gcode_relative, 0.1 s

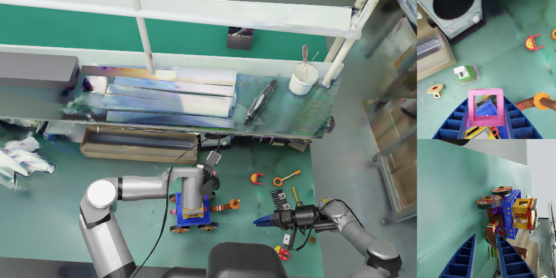R 296 -160 150, -10 86 -50, 12 51 85, 27. L 446 52 259, 45 -19 -87, -39 -92 -1, 42. Camera 57 56 1356, 45 1 -89, 6 -100 2

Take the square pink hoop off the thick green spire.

T1 G91 G1 X0.0 Y0.0 Z0.0 A0.0 B0.0 C0.0 S27.6
T2 G91 G1 X-24.1 Y-11.3 Z-1.8 A0.0 B0.4 C-4.5 S27.9
